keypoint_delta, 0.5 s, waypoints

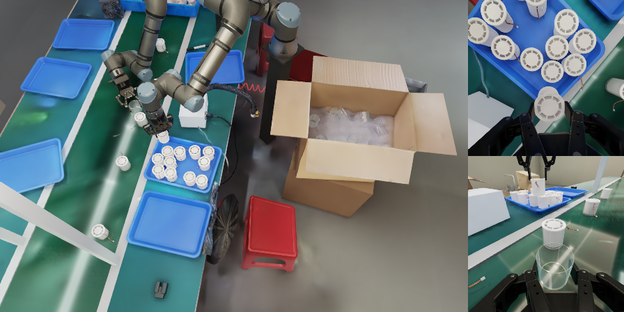R -530 1439 1051, 45 49 -75, -86 0 -52, 57. L -342 1326 823, 0 100 0, -88 0 -48, 56. Camera 1466, 0 88 47, 100 0 0

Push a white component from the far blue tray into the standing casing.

R500500500504500503496500498 L432476581511501504493500495
